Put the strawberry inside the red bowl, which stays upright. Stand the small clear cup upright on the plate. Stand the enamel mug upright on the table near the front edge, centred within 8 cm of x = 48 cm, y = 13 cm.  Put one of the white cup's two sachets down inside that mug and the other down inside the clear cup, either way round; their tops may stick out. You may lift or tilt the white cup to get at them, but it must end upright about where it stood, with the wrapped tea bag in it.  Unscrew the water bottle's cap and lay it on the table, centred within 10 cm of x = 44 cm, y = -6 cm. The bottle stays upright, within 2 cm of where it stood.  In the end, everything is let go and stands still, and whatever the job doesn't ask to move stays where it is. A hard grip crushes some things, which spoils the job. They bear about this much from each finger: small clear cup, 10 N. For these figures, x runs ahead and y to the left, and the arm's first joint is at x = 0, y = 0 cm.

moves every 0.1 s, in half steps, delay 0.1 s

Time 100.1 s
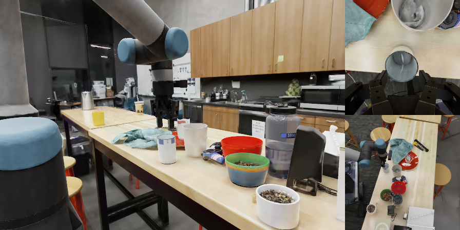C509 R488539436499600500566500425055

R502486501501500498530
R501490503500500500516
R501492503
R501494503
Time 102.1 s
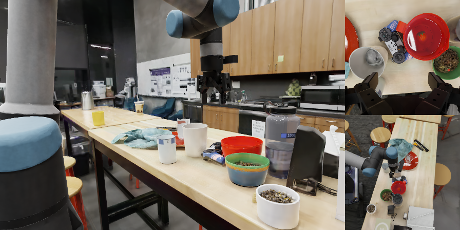C509 R538520428500600500549500413084

R682440397499522502500
R703430365499526502500
R696432351499528502500
R652448377500522500500
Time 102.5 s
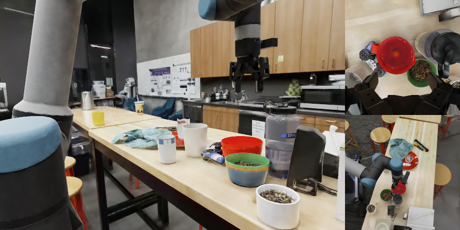C509 R562511414500600500540500408084

R620458394500518500500
R576476429500512500500
R546488457500506500500
R525496474
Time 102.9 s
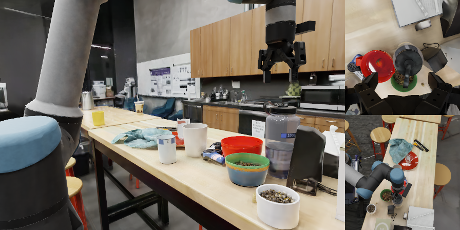C509 R576506402500600500533500406084

R513500486
R506504492
R504504495
R503504497
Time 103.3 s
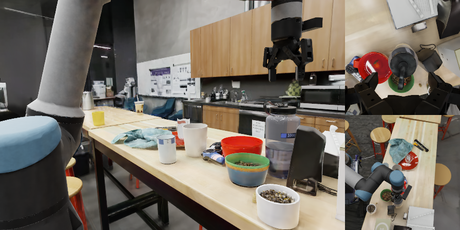C509 R577505401501600500533500406084

R501504498
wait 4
R497512501
R497524501
R496536500
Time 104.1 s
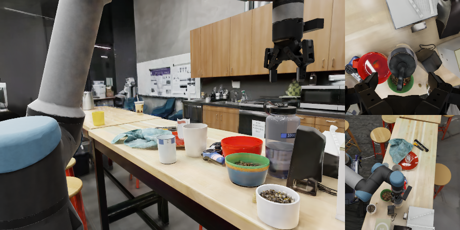C509 R577506401500600500533500406084

R496544500
R496538500
R496540500
R496542500
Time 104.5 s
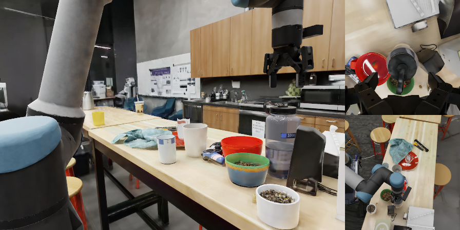C509 R577511401500600500533500406084

R496544500
R493548501
R495540502
R496540500
